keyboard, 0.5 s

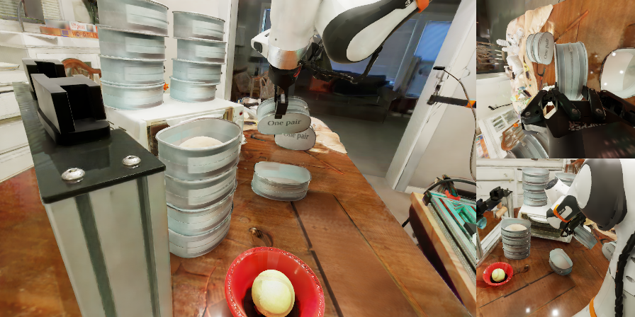R 134 151 679, 13 82 56, 1 56 -83, 56. Camera 363, 4 44 90, 100 -10 0

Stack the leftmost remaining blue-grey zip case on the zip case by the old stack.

> a6 f19 s70 i13 q4 j1 x39
